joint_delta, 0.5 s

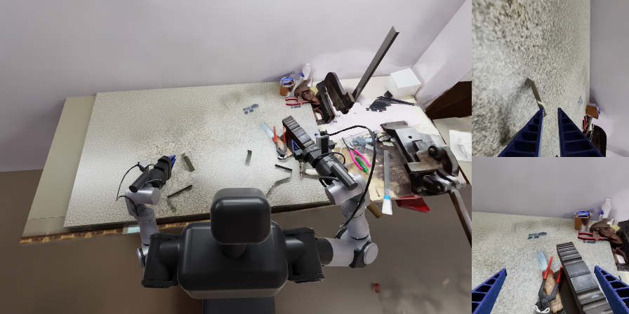R joints -9 -55 -39 -138 -69 70 -76, 439 -308 262, 92 28 -26, 29 -96 -2, 103. L joints -11 20 26 -132 44 80 14, 459 275 85, 84 -21 -49, 47 -17 87, 19. Camera -91 -14 1120, 47 -1 -88, -3 -100 -1

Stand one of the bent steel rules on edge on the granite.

L481432468528418519221499
